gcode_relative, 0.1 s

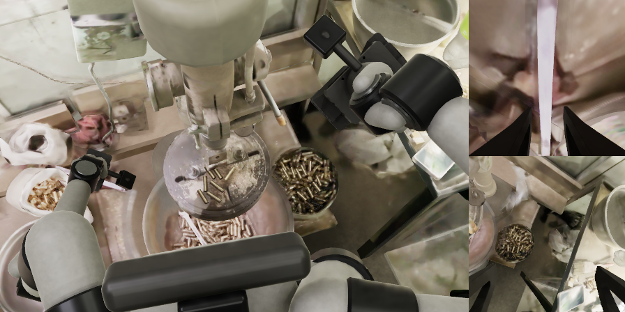R 286 -257 619, 60 -2 -80, 47 -80 37, 89. L 461 289 49, 17 27 -95, -90 43 -4, 28. Camera -78 -10 1203, 42 -8 -91, -19 -98 0

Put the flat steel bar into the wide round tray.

T1 G91 G1 X0.0 Y0.0 Z0.0 A0.0 B0.0 C0.0 S88.8
T2 G91 G1 X0.1 Y0.0 Z-1.6 A0.0 B0.0 C0.0 S29.9
